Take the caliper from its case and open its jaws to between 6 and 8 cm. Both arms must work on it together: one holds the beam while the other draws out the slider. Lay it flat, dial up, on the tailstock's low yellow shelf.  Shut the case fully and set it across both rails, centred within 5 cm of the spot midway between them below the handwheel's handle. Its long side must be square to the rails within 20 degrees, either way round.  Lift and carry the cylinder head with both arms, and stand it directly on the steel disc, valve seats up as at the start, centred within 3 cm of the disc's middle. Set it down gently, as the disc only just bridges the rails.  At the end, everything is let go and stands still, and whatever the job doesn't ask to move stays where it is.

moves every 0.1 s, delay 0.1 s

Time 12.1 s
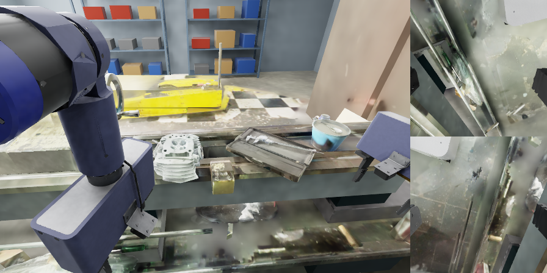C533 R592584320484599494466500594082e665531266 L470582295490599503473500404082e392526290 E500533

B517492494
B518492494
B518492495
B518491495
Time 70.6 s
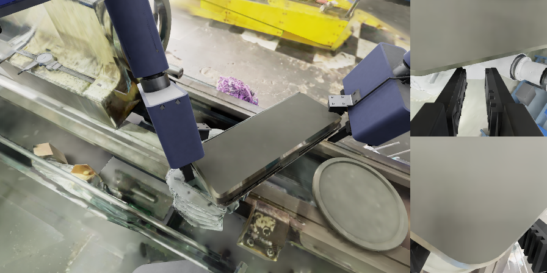C559 R576588307492600502523500597047e663521275 L501585279528583451533444424013e404546282 E494560

R497499500 L503500501 B512514518
R496499500 L502499501 B512514519
R497499500 L502499500 B512514518
R497499500 L503500500 B512514518
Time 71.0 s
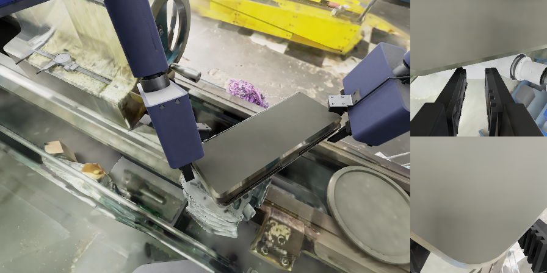C559 R576588307492600502523500597047e663521275 L501585279528583451533444424013e404546282 E494560

R497499500 L503499500 B512514518
R497499500 L503499500 B512515518
R497499500 L503500500 B512515518
R497499500 L503499500 B512515519
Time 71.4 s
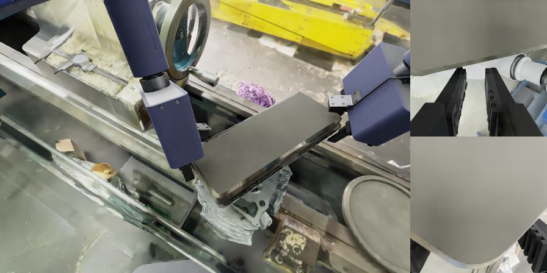C559 R576588307492600502523500597047e663521275 L501585279528583451533444424013e404546282 E494560

R497499500 L503499501 B509510514
R497499500 L502500501 B506506509
R496499500 L502500500
R497499500 L503499500
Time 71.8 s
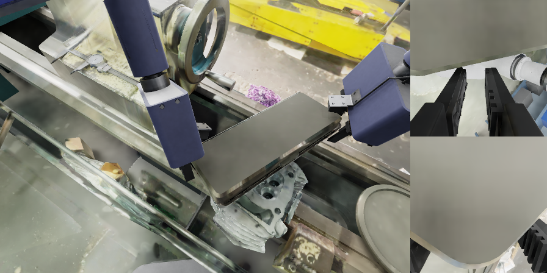C559 R576588307492600502523500597047e663521275 L501585279528583451533444424013e404546282 E494560

R497499500 L503499500
R497500499 L503499500
R497500499 L503499500
R497498502498498499500 L504501499498499497500
R497497504496497497500 L505502498495497495500
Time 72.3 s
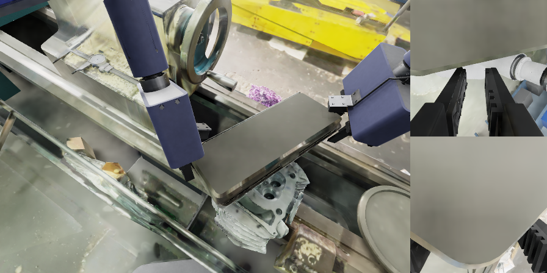C559 R576588307493600501523500597047e662521276 L501585279528582451533444424013e403547282 E494560

R494497507493496496500 L504503498493496494500
R492496509491495495500 L503503498491495493500
R487497511491495495500 L498503501491495492500
R482497514492495495500 L494504504492495493500
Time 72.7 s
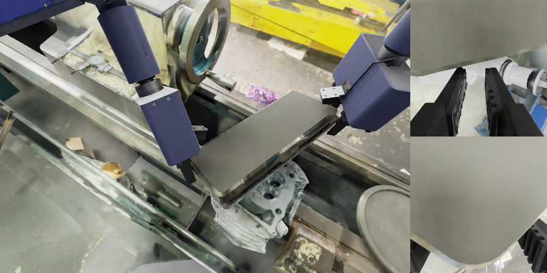C559 R575586310501600490517509598047e652520282 L502586278538574444532433433013e399554281 E494560

R477499516492496495500 L489505507492496494500
R474500517493497495500 L485505509493496493500
R473501516494497496500 L484506512494496494500
R474502517495497496500 L483506513495497495500
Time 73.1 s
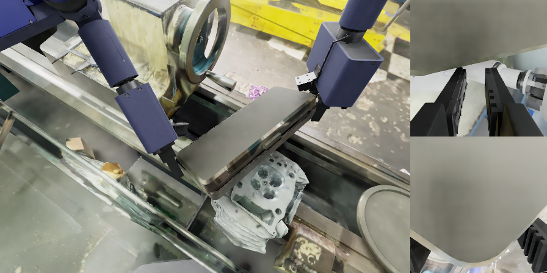C559 R567586318510597479513519597047e635521291 L496588281547563439529423443013e392563279 E494560

R475504517496497497500 L484507513496497496500
R476506516496498498500 L486508513496498496500
R478507516497498498500 L488508513497498496500
R479508516497498498500 L489509513497497497500
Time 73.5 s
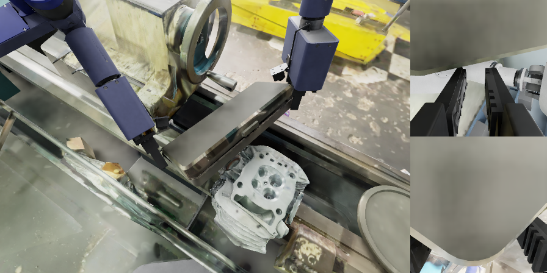C559 R558587326516595474511525596047e617523296 L488592286553557437526418449013e387568277 E494560

R480510516498497499500 L490511512498496498500
R481511516499497500500 L491511511499496498500
R483512517500496500500 L493512510500496498500
R483514516500495501500 L495513509501496499500
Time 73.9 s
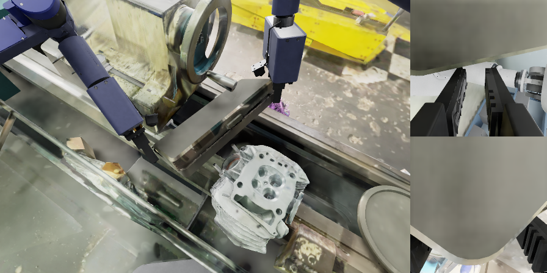C559 R551592334519594472508527596047e602525297 L483597291557554438527416453013e383572275 E494560

R484515515501495502500 L498513507502495501500
R486517515503495503500 L500514506503494502500
R488519515504494505500 L502515505504494503500
R489520514504494506500 L503515504505493505500
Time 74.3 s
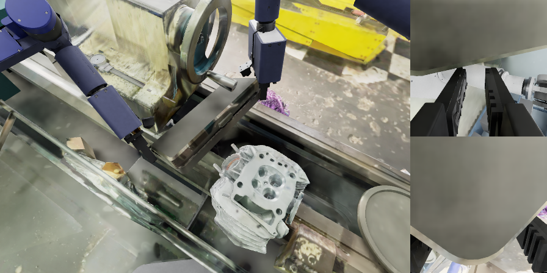C559 R546599341519595477499524597047e594528297 L482604294560557444533419452013e379574273 E494560

R491520513505494508500 L505514503506493506500
R492520512506494509500 L507514503507494507500
R496520512506495509500 L508513504507495507500
R498519511506496509500 L508512505507496508500
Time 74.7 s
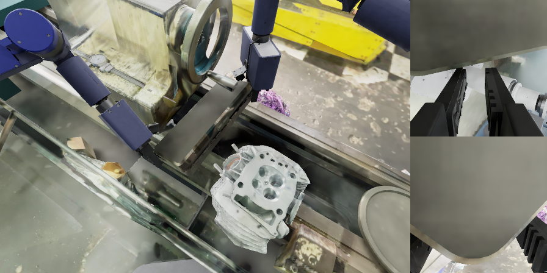C559 R543608348510599487488514598047e599532298 L483610294557568455547427450013e377573272 E494560

R500517509506497508500 L508510507507498507500e506487507
R502515508505499508500 L508509509506499506500
R503513507503500507500 L507508510504500505500
R504512506502501505500e515503499 L506507510503501503500
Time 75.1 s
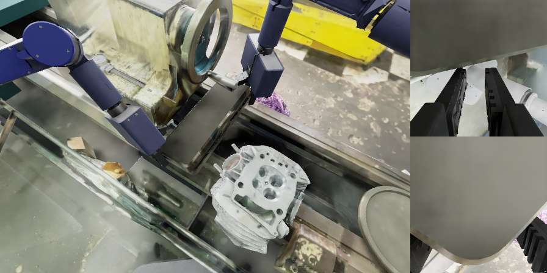C559 R544615352499600495484504599047e609536299 L486615297550578462556437445013e379569274 E494560

R502510503501500503500e509502499 L505505507502501502500
R500508501 L503504504
R498507499499500502500 L503503502
R497505499 L502503502
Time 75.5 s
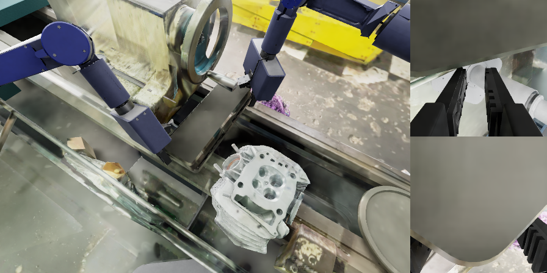C559 R545619354495600497485502599047e613537298 L487617299548580463557440444012e382568276 E494560

R498502499 L502502502
R498500499 L502500502
R497499499 L502500502
R497499498 L502500502
R497500499 L502500502
R497500499 L502500502
R497499499 L502500502
R497499499 L502500502
R497500498500499501536 L502501502
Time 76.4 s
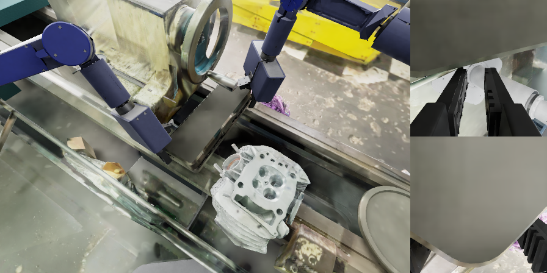C559 R546620354495600496485503599047e613538298 L487617299548580463557440444012e383568276 E494560

R497500499500499501536 L501501502
R498499499500499501522
R499499499500500500505
hold
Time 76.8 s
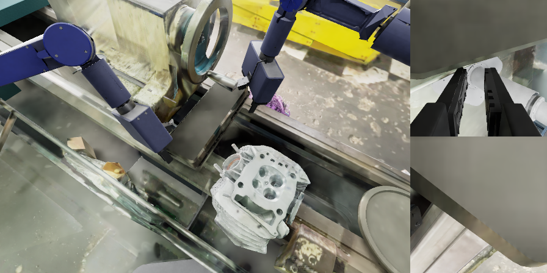C559 R544620353494600496484503599082e613538298 L488617300548580464556440443012e383568276 E494560

hold
hold
R501500502 L499500499
R503500503 L497500497
R504496503 L496497496
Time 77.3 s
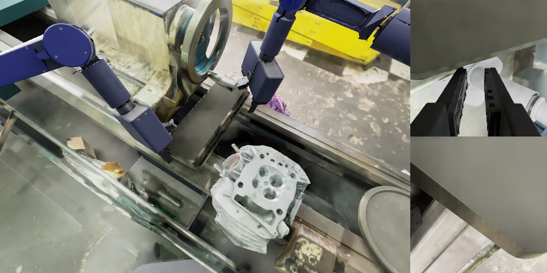C559 R544620353493600496483503599082e613538298 L487617300549580464556440443012e382568275 E494560

R505492504 L495493495
R505478505 L495482494499500501507
R505466505 L496473494499500501507
R504460505 L496466496500500500509
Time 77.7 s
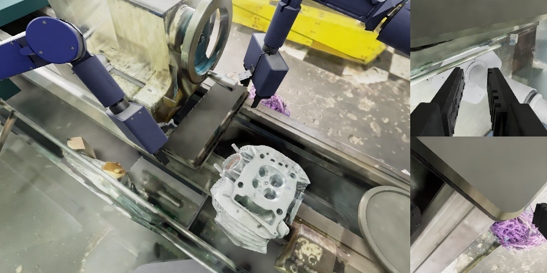C559 R545611354494600495483503598082e613534298 L485611297548580464557440444018e380565276 E494560

R504458505 L496463496500500500507
R503470504 L498469496500501500507
R501483502 L498475497501501500505
R501492501 L499487498
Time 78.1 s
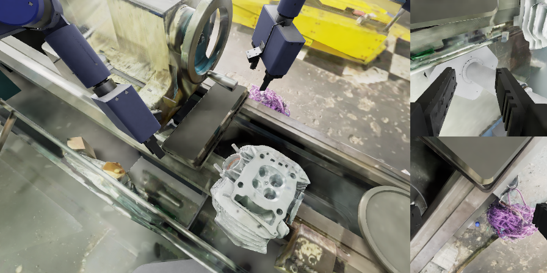C559 R547599356493600496484503599082e612528297 L484599296548580464557440443028e378560276 E494560

R501498501 L500497499
hold
hold
L494500500499498500500 B500499494
L487500500 B499498488
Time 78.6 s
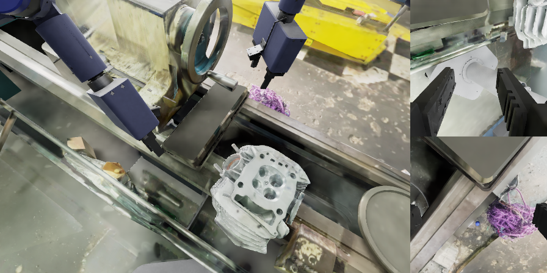C559 R547598356493600496484503599082e612527297 L484596296548580464557441443029e378558277 E494560

L485500501500498500500 B497497484
L486500500500497500500 B496496481
L485500500500497500500 B495495479
L485500500500497500500 B495495479
